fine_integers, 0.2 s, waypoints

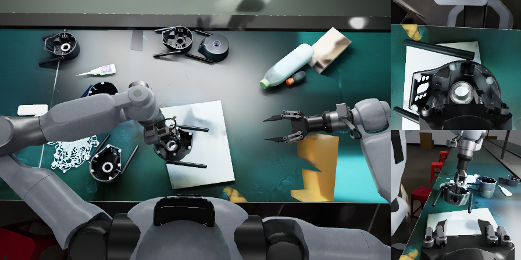R 336 -248 275, 0 91 -42, 100 3 7, 60. L 315 65 143, -16 -24 -96, -18 96 -21, 45. Camera 43 -13 1156, 31 0 -95, 1 -100 1
33591,-24825,27453,-14699,-15930,-10177,5976,31515,6474,14252,2320,-29278,3427,4540

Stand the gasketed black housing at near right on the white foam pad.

33567,-24833,27431,-14673,-15925,-10166,6042,30230,5487,12259,176,-30799,1057,0
